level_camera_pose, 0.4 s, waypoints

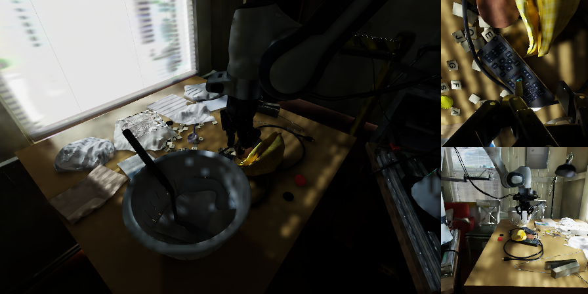R 50 406 471, -5 100 -1, 60 2 -80, 43. Camera 530, 1 65 76, 100 -1 0
R512602368495600499560502420043

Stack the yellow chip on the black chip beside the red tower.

R478613385500600500595500469043
